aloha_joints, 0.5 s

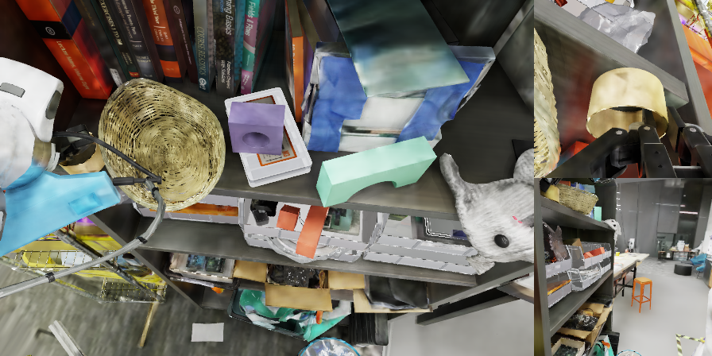R joints 19 -19 2 -97 24 101 -47, 445 291 410, 19 47 -86, -93 38 0, 17. Camera 437 -122 858, 36 29 -89, 64 -77 0
[0.330, -0.333, 0.042, -1.697, 0.423, 1.770, -0.817, 0.19]

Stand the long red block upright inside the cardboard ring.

[0.327, -0.376, -0.008, -1.615, 0.420, 1.633, -0.812, 0.19]
